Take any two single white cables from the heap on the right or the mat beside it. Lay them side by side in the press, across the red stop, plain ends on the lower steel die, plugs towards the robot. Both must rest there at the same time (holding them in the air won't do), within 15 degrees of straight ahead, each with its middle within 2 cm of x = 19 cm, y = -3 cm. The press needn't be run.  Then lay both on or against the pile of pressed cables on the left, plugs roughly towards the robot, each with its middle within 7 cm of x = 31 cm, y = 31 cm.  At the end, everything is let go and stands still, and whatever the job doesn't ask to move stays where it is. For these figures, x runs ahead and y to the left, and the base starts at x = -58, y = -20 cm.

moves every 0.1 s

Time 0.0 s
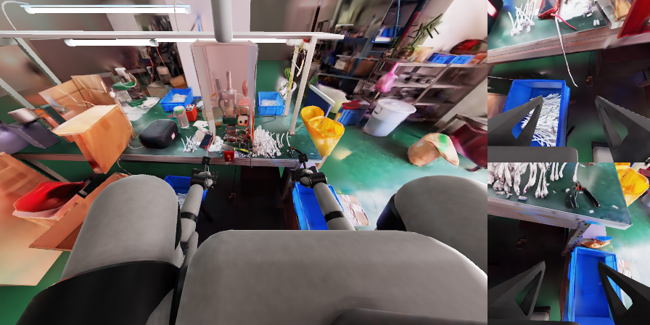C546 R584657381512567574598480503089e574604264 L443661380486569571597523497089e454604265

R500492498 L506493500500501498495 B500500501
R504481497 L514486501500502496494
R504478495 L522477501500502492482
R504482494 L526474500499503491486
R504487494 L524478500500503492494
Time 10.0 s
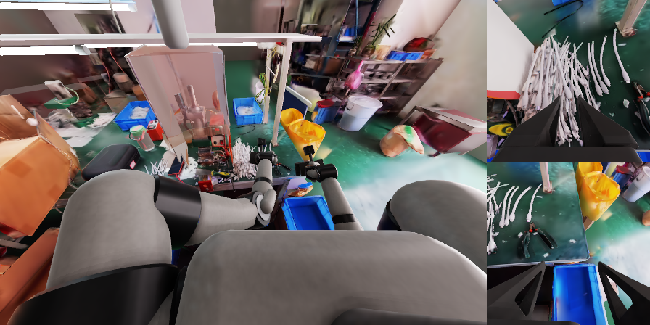C547 R581640376511566574598479504089e574606258 L513646397483567573598520505028e502585287

L498502505
L498501505
L498501505
L499501505501498502500
L499501505
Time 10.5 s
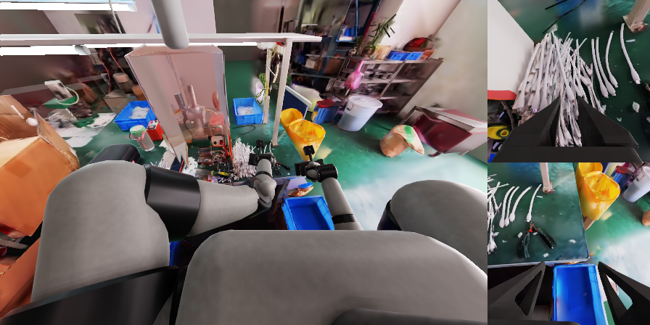C547 R581640375511566574598479504089e574606258 L511650398481567572598521506028e502579292

L505496507
L503499508
R501503500 L498506504
R500500501 L496509501
R500498501 L496507502
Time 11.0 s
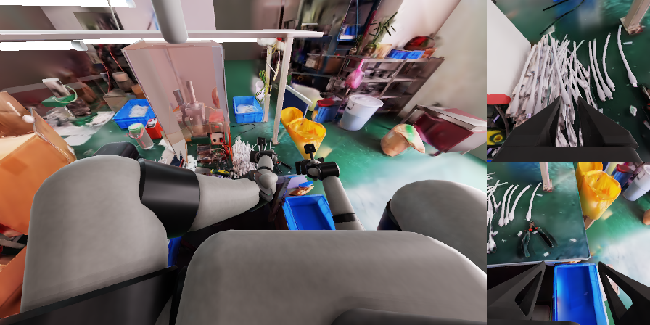C545 R581634381511567574598480504089e575603263 L513644405482566573598520506028e503572299

R500497501 L496506502
L496507501e500511500
L495508501
L495508501
L496512497e497503503
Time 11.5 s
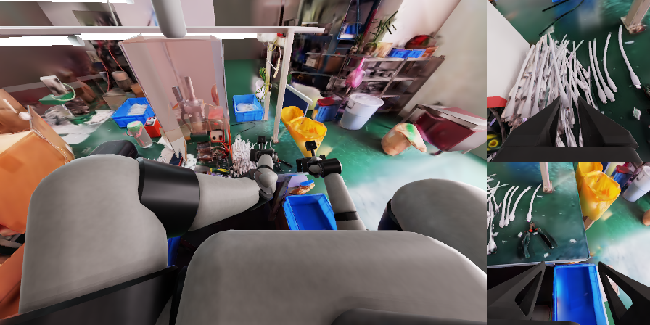C546 R585632377512566574598480502089e577604260 L517644403483566573598520504028e505573297

L495509499
L494505502
L494506501
L495508499
L494509499
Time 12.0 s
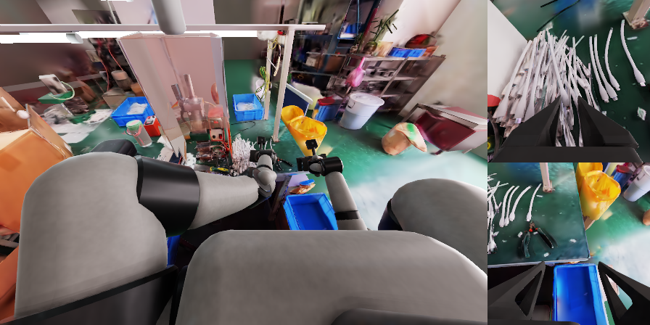C547 R586630375513567574598480502089e578604259 L519645403484566574598520504028e505573298

L494508500
L494508500
L493510498
L493511498
L493511498
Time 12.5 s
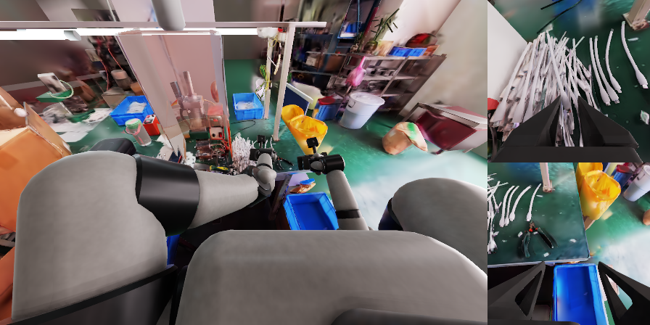C546 R587629379512566574598480502089e580606263 L520645407484565575598520504028e507574301

L500500500500500500500
L500500500
hold
L499503498
L498505498
L497507498
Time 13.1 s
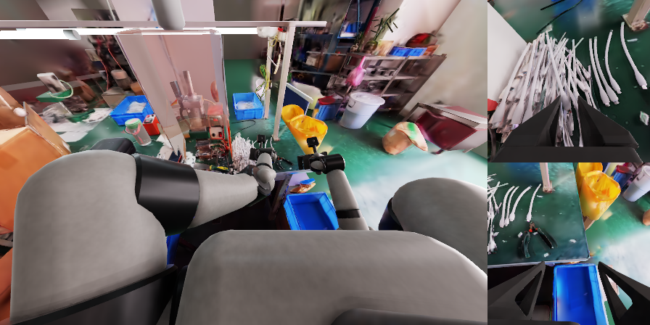C546 R587629379512566574598480502089e580606263 L520644407484564575598520504028e507573301

L497509497
L496509498
L495510497
L500500500500500500500
L500500500
